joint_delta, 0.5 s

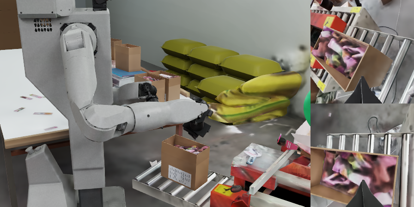R joints -12 -65 26 106 -39 -54 44, 495 -289 136, 13 53 -84, 73 -62 -28, 0. L joints -6 9 -34 -120 -52 7 70, 361 -138 129, 19 -75 -63, -82 23 -53, 0. Camera 118 -1744 839, 12 93 -34, 99 -13 0

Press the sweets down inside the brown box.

R201429872555178499210500
